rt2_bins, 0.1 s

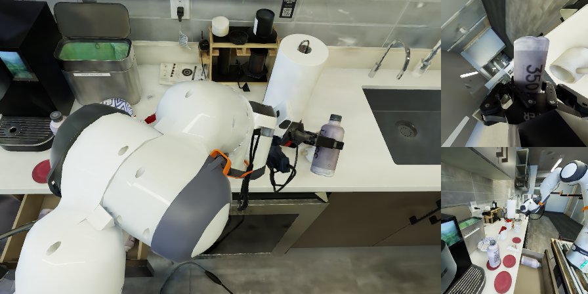R 493 -547 389, -3 -97 -24, 67 16 -72, 65. Camera 13 -203 1047, 56 -3 -82, 2 -100 5

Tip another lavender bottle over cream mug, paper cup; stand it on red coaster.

0 129 125 125 132 150 128 183
